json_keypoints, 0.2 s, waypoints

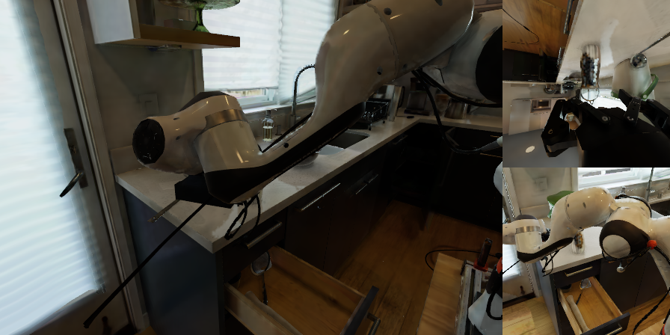R 640 212 172, 35 -84 -42, 92 39 -1, 84. Camera 167 664 419, 62 -69 -37, -74 -67 1
{"arm": {"points": [597.7, 311.9, 222.1, 592.3, 191.1, 172.1, 688.3, 232.3, 171.3]}}

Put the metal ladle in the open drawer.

{"arm": {"points": [601.9, 314.0, 237.3, 597.6, 216.4, 151.4, 686.0, 263.4, 152.0]}}
